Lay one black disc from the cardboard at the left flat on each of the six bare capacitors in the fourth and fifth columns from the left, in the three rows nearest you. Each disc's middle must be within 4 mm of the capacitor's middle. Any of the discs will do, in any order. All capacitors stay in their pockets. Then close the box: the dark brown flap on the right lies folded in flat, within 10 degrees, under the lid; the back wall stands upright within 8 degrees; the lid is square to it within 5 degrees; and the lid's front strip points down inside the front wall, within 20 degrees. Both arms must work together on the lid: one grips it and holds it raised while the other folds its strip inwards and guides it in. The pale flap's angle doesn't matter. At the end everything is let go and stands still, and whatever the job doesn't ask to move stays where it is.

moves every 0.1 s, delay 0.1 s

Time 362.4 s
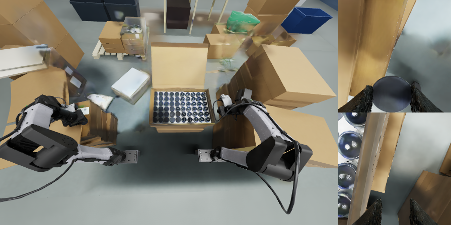C570 R595661314495596529597497526027 L363657292489599502585508552039

R496507498498498502492 L548484516508513502500
R496507497498499502492 L548484516509513502500
R496507497498499502492 L548485516509512501500
R497505497499499501493 L549486515508511500500
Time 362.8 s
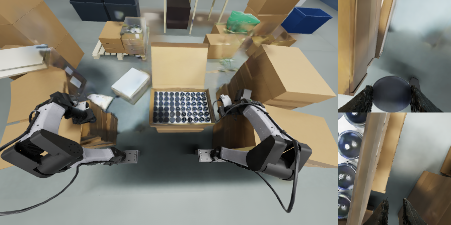C570 R594662314494596528596498527015 L377657295489599504592508539039

R498502499500499501494 L548486515508511500500
R499500500500500500495 L550487514508510500500
R500499501500500500495 L550488512508510499500
R500500500500500500495 L549488511508510499500
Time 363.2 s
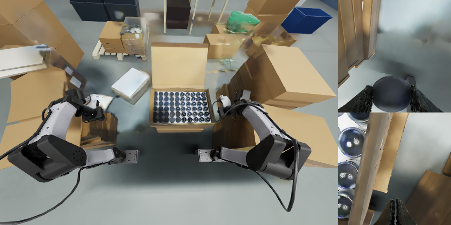C570 R594663313493596527596499527002 L391656299490599506596508527039

L549488511508510499500
L550488510507510498500
L549488510507509498500
R500499500500500500506 L549489509507509498500
